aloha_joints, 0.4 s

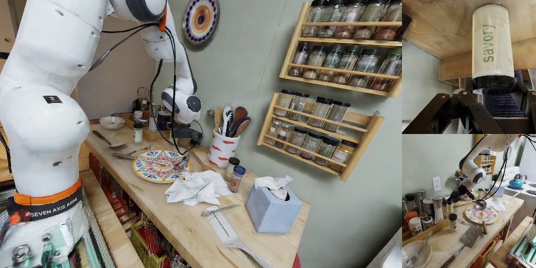R joints 10 19 10 -126 96 148 -135, 567 281 99, 31 70 -64, -91 40 0, 50. Camera -8 -447 465, 69 62 -37, 71 -68 18
[0.173, 0.323, 0.174, -2.202, 1.677, 2.585, -2.354, 0.57]

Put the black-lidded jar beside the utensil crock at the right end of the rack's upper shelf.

[0.175, 0.201, 0.176, -2.265, 1.606, 2.577, -2.248, 0.11]
